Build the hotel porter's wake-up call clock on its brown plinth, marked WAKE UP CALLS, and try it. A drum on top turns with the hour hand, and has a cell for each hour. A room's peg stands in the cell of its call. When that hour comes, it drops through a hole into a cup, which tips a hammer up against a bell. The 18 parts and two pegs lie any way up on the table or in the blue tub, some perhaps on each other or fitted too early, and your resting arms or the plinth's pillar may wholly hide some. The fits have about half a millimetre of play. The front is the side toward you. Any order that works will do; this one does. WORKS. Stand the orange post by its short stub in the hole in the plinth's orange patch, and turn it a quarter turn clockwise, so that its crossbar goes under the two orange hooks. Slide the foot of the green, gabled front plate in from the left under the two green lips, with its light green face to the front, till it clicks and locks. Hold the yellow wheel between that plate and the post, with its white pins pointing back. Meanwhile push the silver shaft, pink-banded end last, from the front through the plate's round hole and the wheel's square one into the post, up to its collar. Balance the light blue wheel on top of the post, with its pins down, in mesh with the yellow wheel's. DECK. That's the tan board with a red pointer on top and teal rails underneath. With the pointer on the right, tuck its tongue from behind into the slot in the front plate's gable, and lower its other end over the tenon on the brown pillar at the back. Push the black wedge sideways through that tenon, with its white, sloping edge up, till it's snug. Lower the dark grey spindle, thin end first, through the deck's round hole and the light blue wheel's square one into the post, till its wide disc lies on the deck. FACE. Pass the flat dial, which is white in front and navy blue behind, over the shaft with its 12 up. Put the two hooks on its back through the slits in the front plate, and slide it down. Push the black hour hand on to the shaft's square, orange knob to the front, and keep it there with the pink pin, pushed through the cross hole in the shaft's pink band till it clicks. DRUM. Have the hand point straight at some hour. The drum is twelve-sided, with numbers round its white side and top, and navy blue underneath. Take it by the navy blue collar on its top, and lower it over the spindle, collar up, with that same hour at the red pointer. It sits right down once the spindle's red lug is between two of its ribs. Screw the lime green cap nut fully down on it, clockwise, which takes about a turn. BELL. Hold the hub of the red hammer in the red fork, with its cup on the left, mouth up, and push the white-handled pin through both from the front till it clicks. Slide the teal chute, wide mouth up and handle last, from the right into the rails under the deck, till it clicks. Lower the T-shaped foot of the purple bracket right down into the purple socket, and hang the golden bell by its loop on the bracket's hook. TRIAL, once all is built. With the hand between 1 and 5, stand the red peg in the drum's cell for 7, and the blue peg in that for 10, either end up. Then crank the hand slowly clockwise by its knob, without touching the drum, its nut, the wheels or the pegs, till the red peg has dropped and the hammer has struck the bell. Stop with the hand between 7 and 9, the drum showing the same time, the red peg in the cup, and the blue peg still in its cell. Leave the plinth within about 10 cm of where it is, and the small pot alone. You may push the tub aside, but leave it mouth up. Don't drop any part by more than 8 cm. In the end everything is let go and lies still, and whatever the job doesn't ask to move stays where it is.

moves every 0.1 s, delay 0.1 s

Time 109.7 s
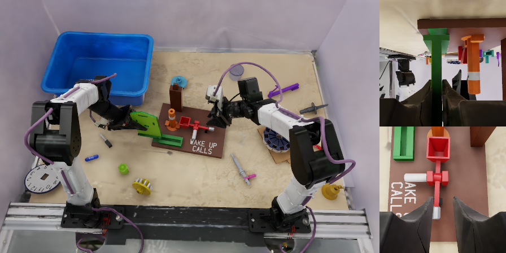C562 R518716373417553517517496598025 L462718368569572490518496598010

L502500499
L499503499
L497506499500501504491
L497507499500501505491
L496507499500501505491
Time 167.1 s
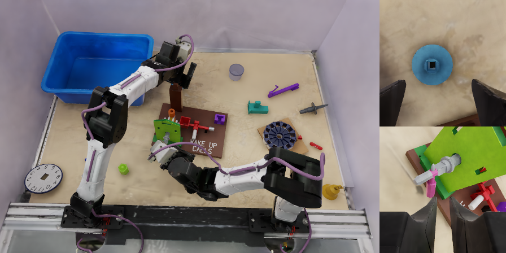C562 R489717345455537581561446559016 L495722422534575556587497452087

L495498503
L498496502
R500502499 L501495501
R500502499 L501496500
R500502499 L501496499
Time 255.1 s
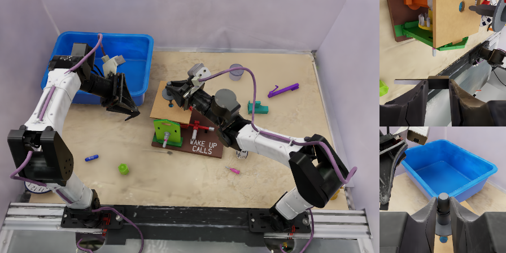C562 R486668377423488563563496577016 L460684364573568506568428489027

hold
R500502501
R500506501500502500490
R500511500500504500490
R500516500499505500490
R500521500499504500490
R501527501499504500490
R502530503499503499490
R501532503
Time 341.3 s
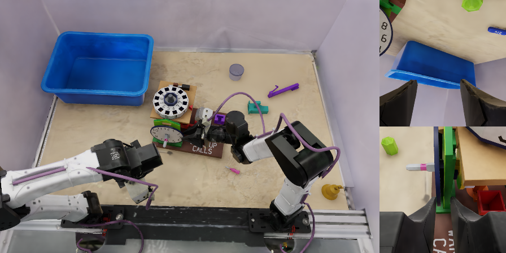C562 R497715357404517521520496598018 L450700332485587548413512451057

R522500484498497499500
R515501480498494499500
R502506462495486499500
R493511454493482498500
R491512454492482498500
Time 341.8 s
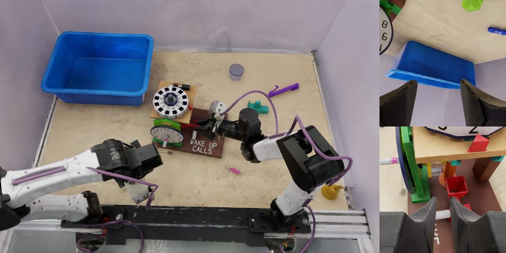C562 R507712365408515535534491593017 L450700332485587548413512451057

R490512454492482498500
R489512454491482499500
R490513454491482499500
R490513454491482499500
R490511457491483499500
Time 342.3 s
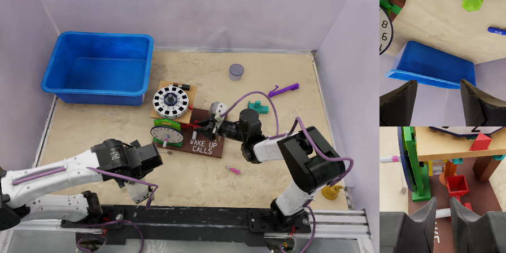C562 R507713364408516535534491594017 L450700332485587548413512451057

R490506464493484500500
R492502474495487501500
R496501482496490501500
R497501487497493501500
R498500491498495501500
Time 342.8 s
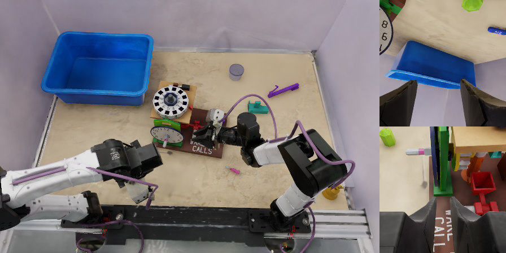C562 R505715356405519524524496597017 L450700332485587548413512451057

R499500495499497501500
R499499498
hold
hold
R500500502
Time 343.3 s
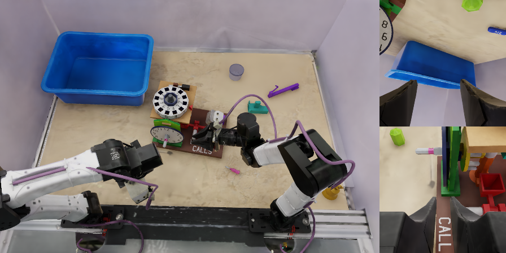C562 R505715353404518519519498598017 L450700332485587548413512451057

R500500503
R500500503
R500500503
R500500502
R500500502
R500500502
R500500502
R500501502
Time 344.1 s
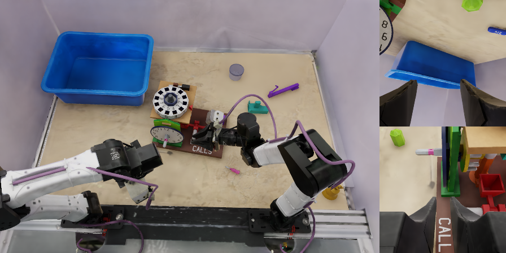C562 R504714353403518519519498598017 L450700332485587548413512451057

hold
hold
hold
hold
hold
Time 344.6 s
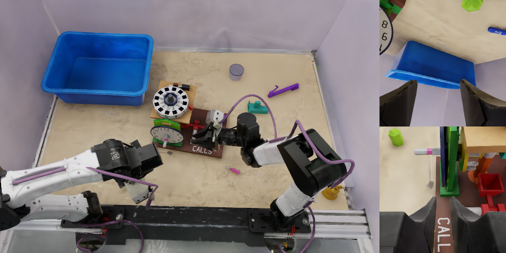C562 R505715354404518520520498598017 L450700332485587548413512451057

hold
R507499502501501498519 L501502500501495495500
R514498504501502496519 L501503499501489490500
R528492514502506493515 L500505498501478481500
R539484523503510491500 L500508498501469473500
R546477534500515488500 L500510497501458464500
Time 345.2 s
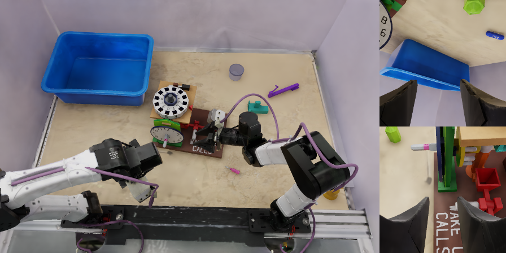C562 R507715354404520521521498598036 L450700331486587547417516446057

R546474540496518487500 L501513496500452459500
R547480543488522483500 L503512497500447455500
R549490543481525480500 L506511497500446453500
R552500539477524474500 L508510498500445452500
R554505535477523469500 L509510498500445452500
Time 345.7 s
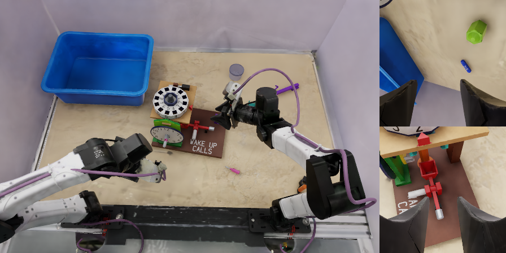C562 R523702372415531543544494590036 L449703330499590545470542415057

R556514527476517462500 L508511499499445452500
R559520519475513457500 L508512500498445453500
R560521510475506453500 L507515501497447456500
R561518504476501452500 L507517501497449459500
R560515498476494452500 L506519501497453464500
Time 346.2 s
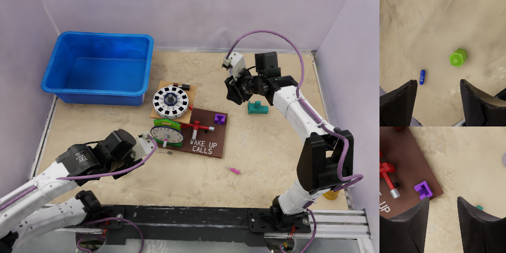C562 R540699392449571549560490579036 L449707329513586548555534424057

R559512494476490452500 L504520502497456467500
R556511490476485454500 L503521503497460471500
R554510488475482455500 L501523504497463475500
R549513486475478458500 L502522504498468480500
R543514486475475461500 L502520505499472483500
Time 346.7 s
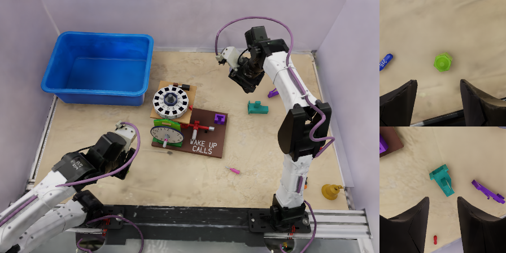C562 R555701399484594531547480586036 L447714329514585551590511458057

R534519483476474466500 L503520506500479487500
R528520484477475469500 L502521507501485491500
R521520487480477474500 L503518507502491494500
R516519492483479478500 L504514506502495495500
R512521493487485485500 L505507507503497496500
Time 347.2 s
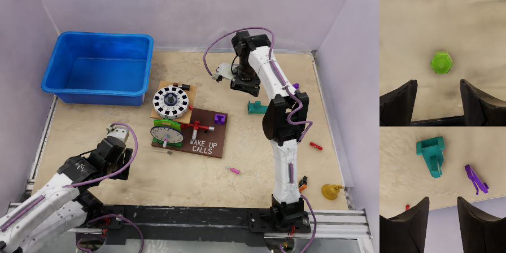C562 R564712401517598508515489598036 L446723328510587549598500480057

R509522493490489490500 L505503507503497496500
R508518491492493493500 L506501507503498496500
R507517490493495495500 L505501506503498497500
R505509492495496496500 L505501506503498497500
R504505492496497497500 L504501505503499497500
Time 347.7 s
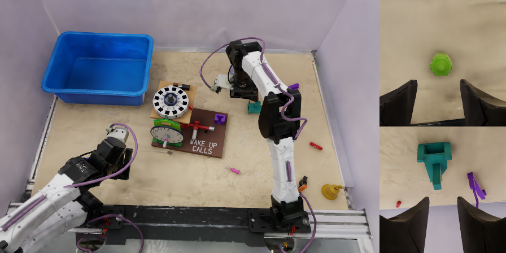C562 R566721400525597502506496600036 L446724329510586550598498482057

R504500493496497497500 L504501505502499498500
R503499492496497497500 L503500504
R504497491495497497500 L502499503
R504497491495497497500
R504497491495497498500
